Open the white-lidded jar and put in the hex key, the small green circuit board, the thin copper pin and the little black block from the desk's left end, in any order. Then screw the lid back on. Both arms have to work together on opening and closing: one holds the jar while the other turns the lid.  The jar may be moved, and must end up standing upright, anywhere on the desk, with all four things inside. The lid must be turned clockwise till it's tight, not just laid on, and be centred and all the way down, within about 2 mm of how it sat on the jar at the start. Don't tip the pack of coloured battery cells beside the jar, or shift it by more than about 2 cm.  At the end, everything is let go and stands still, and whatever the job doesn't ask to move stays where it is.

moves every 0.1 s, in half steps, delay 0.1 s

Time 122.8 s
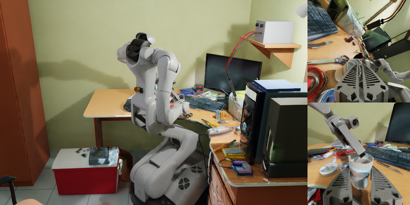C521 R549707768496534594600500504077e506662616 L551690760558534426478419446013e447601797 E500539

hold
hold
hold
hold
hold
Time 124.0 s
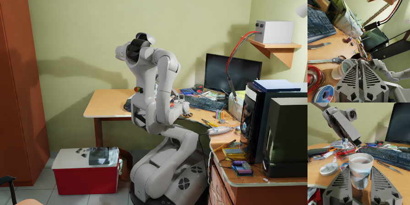C521 R549707768496534594600500504077e506662616 L548681761557534425479418447013e443595797 E500539

L500490500
L501496498
L503496500
L503498500
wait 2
L485500506513510500540
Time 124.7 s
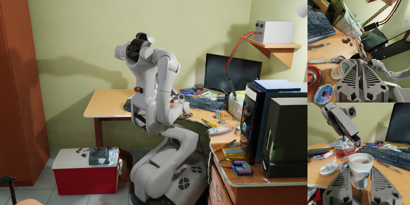C521 R549707768496534594600500504077e506662616 L547680761558534426479418447013e441593796 E500539

L468502511526518503540
L463498514530520504540
L460498515531520506540
L459498516531520506539
L462498516530520504522
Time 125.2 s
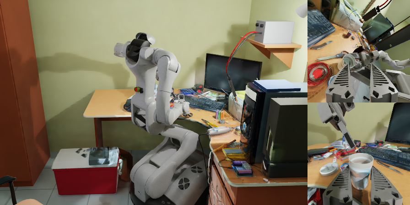C521 R549707768496534594600500504077e506662616 L538680764543555428471433432094e438587796 E500539

L463502514530520504508
L462506513531520506500
L464512513531520506500
L470520512530520504500
L473526512530520504500
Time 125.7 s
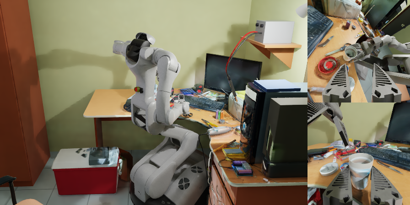C521 R549707768496534594600500504077e506662616 L529683767528575440460452422100e435582794 E500539

L473530512532520505500
L474530510531520506500
L474530510529520505500
L474530510530520504500
L473532509532520505500
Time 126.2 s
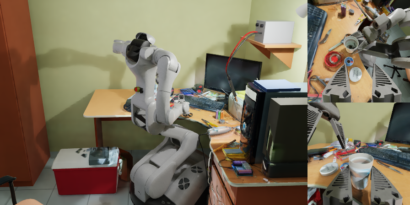C521 R549707768496534594600500504077e506662616 L522691770515590459447472420100e434581794 E500539

L471532510531520506500
L474532507529520505500
L475530506529520505500
L476528504525518504500
L484520500518512504500
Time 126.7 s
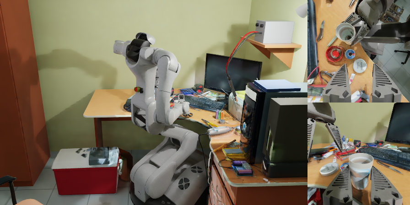C521 R549707768496534594600500504077e506662616 L515698773506598483435491425100e437583795 E500539

L486516502515510504500
L488516503513510503500
L490514500510508503500
L490512500509506502500
L493510499507506501500
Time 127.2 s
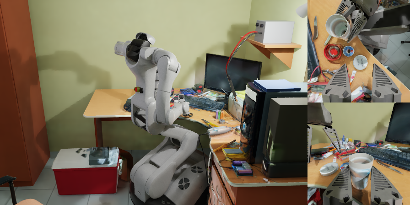C521 R549707768496534594600500504077e506662616 L513702774503600494430498429100e440586796 E500539

L492510501509506502500
L490512503510508503500
L496506499504506501500
hold
hold
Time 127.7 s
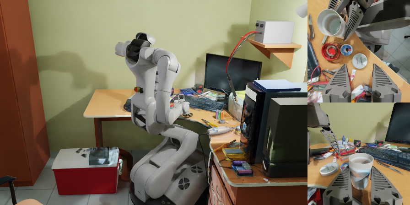C521 R549707768496534594600500504077e506662616 L511703775502600499427501431100e441587797 E500539

hold
hold
L501524498
L501544498
L495548496
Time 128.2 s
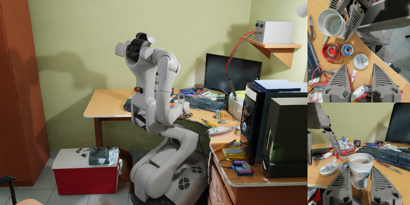C521 R549707768496534594600500504077e506662616 L512707775503600500427502432100e442589797 E500539

L494540495
L495532496
L497526498
L497522498
L496520499
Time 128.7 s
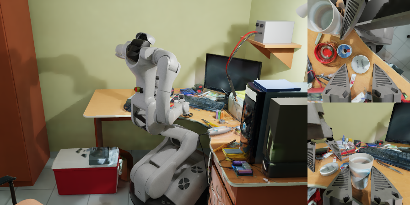C521 R549707768496534594600500504077e506662616 L512714775503600499427501432100e443592797 E500539

L496518499
L496514499
L497514498
L498518499
L498514499
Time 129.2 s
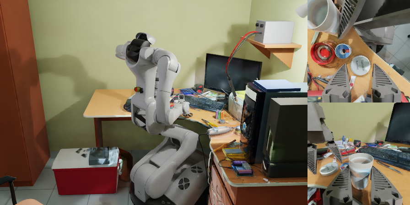C521 R549707768496534594600500504077e506662616 L512717775502600499427501432100e444594797 E500539

L496506499
L496504499
L497504500
L497504500
L497502500
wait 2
L498502499500498503460
L498502499500498503460
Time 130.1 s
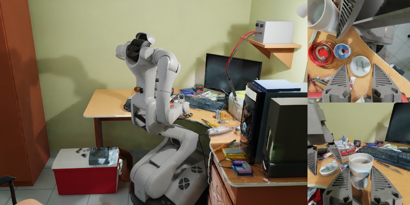C521 R549707768496534594600500504077e506662616 L511718774502600499427501432080e444594797 E500539

L499500502500500500460
L500500503500500500460
L500500503500500500460
L500500500500500500460
hold
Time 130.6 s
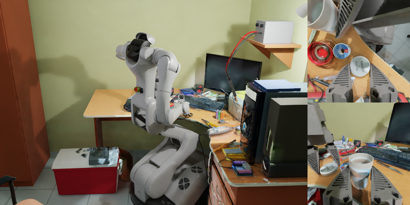C521 R549707768496534594600500504077e506662616 L511718774501600499427500432077e445594797 E500539

hold
L508470499500498500490
L515442497
R500498500 L523426500501496498490
L517452501
L525456497503492500490
R500498500 L535446492502488501490
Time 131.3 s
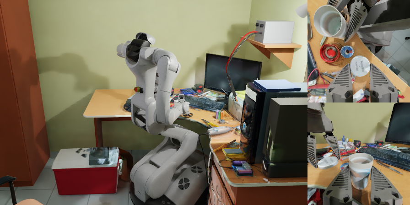C521 R549706768496534594600500504077e506662616 L512707771499600496430497429077e448587798 E500539

R500496500 L558430508507484498490
L560432524511488496490e573384502
L567424525511482496490e579388494
R498500499 L579422519511480496490e580400487
R498498499 L585426512508480496490e579418481
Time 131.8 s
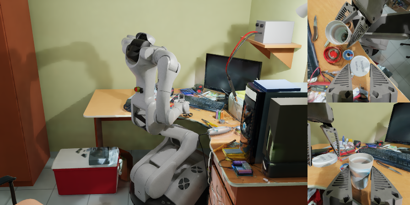C521 R549706768496534594600500504077e506662616 L520696769498600497439496421077e462571799 E500539

L563450507505488497490e554442484
L556474506505492497490
L548486495501488498490
L548490495501490498490
L538494494501492498490e545464479
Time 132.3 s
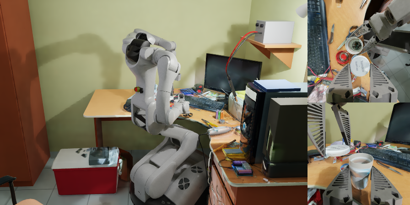C521 R549706768496534594600500504077e506662616 L532689769498600499448498414077e475560795 E500539

L532494495501494498490e540456475
L536486503
L529492502502498497490
L520500498500496500490
L520500498e526466477
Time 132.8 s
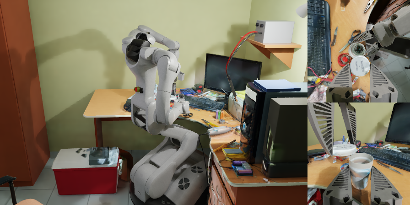C521 R549706768496535594600500504077e506662616 L537688768498600499452499412077e482555791 E500539

L518502496500496500490e527460473
L530490498
L524494501501498496490
L513498500
L507500501e509484489
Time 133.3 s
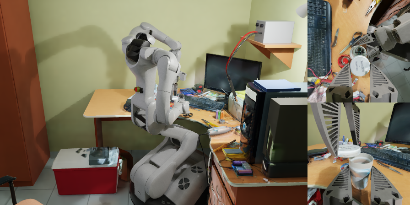C521 R549706767496534594600500504077e506662616 L540689767498600499454498411077e487550788 E500539

L506500502e509484489
L513494500
L508496499
L506498499
hold
